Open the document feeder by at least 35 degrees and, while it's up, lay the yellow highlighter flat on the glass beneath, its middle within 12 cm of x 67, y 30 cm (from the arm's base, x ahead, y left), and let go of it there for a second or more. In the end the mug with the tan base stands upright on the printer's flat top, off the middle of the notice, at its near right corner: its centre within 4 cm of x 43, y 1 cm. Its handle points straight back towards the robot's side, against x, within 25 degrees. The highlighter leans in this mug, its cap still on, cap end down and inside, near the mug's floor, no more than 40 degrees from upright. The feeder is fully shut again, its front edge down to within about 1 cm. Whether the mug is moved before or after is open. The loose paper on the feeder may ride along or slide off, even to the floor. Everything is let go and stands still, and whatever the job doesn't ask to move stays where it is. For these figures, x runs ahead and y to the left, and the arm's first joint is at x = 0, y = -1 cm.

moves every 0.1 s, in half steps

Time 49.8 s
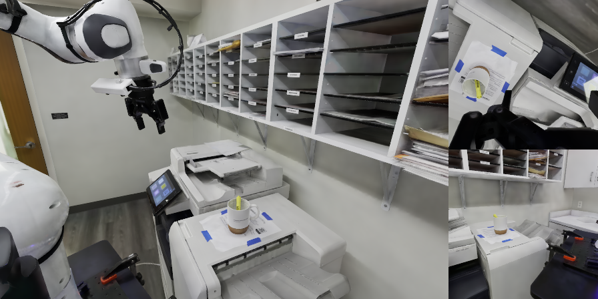C519 R443543421509598517415499553088e389470299

R510510502498494500495
R521520505498490498495
R544540508496478499490
R565554513493470497494
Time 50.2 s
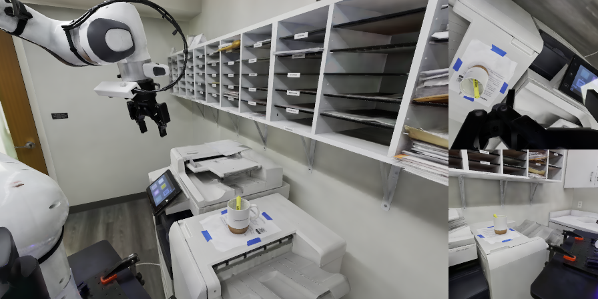C519 R445546421508598516412499548080e391469301

R570558512492468497495
R575562515492466497495
R577564517491464495495
R578564519491462495500
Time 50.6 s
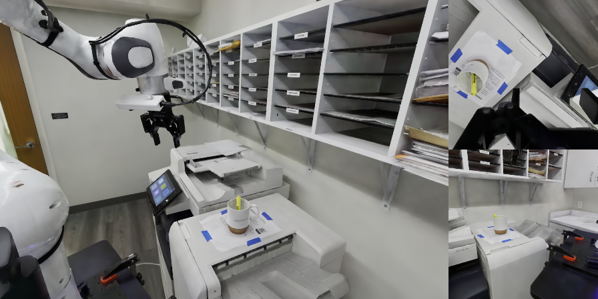C519 R455555422507599513406502534072e398465308

R580564519491460495495
R582564520492460497495
R582560522492460497500
R585558526492460497494
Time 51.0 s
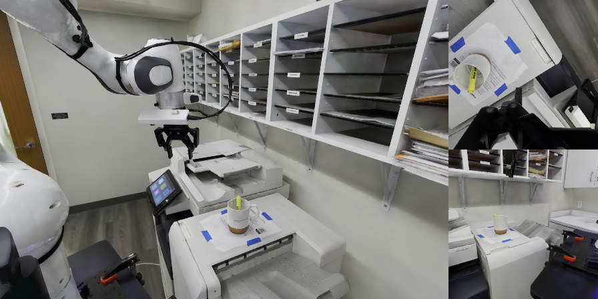C519 R465566423505599511401503516067e405462318

R585558528492460497494
R585558528492460497500
R587560528492460497495
R589562527492460497495
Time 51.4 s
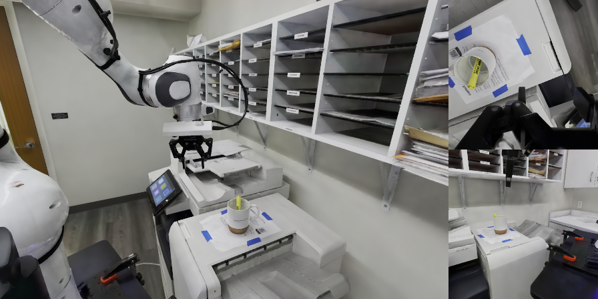C519 R475575425503600508400504497058e414461329

R589562527492460497500
R589562529492460499495
R591562529494460499495
R591562529494460499500
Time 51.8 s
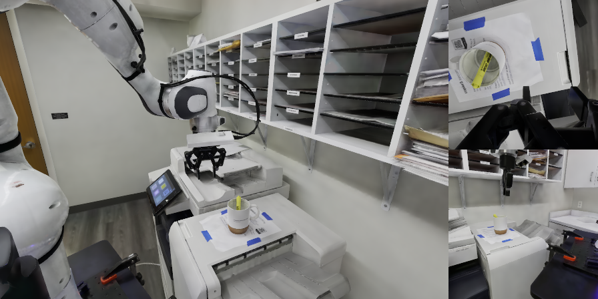C519 R486585427502600504403503478051e422463340

R589562529494460499495
R583558528494464501495
R575552527496468501500
R565542527498472502500
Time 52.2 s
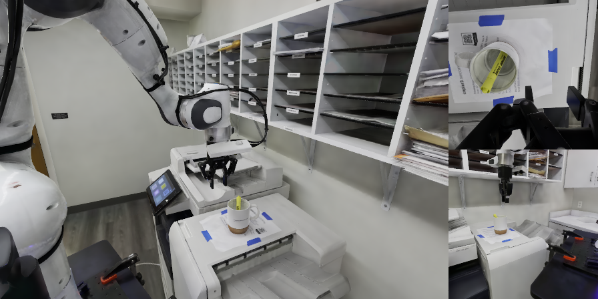C519 R496594429502600501408502461046e430466350

R548526525500480502500
R542520522502484502500
R537514521502486502500
R535512519502488502500
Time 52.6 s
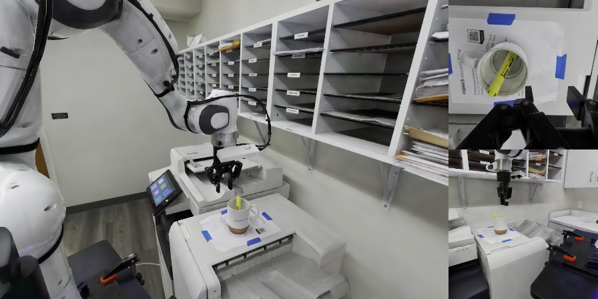C519 R500598430501600499411501454046e434469355

R533512517502488502500
R529512518502490502500
R527510516502490502500
R527510516502490502500
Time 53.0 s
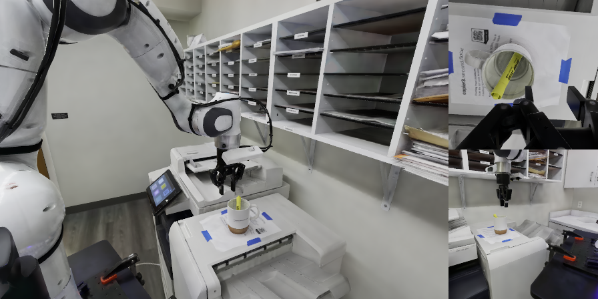C519 R503601431501600499414500450046e436470358

R527508516502492502500
R522504515502494502500
R518500515
R514498514
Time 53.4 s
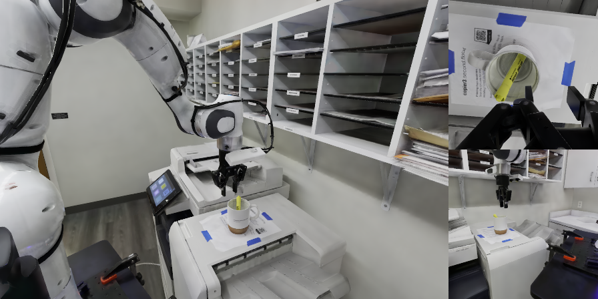C519 R504602431501600498415500448046e437471359

R512496512
R510496511
R510494511
R509496509
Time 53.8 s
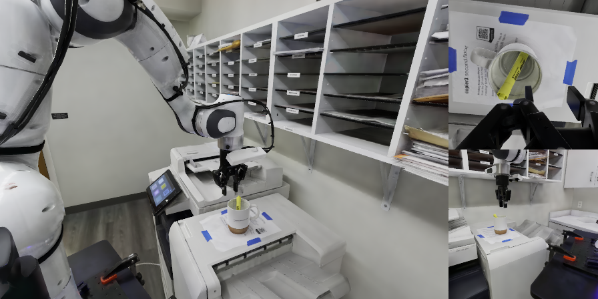C519 R505602432501600499415500447046e438471360

R507498505
hold
hold
hold
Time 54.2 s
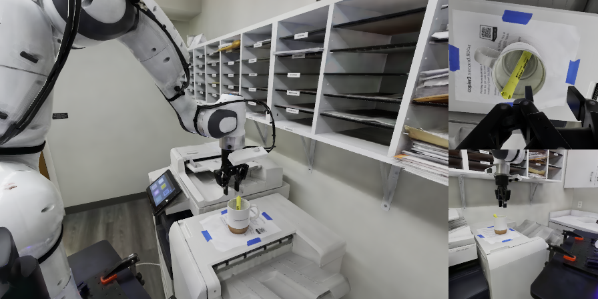C519 R506602433500600500415500447046e438472360

R496498499
R496498499
R496498499
R496498499
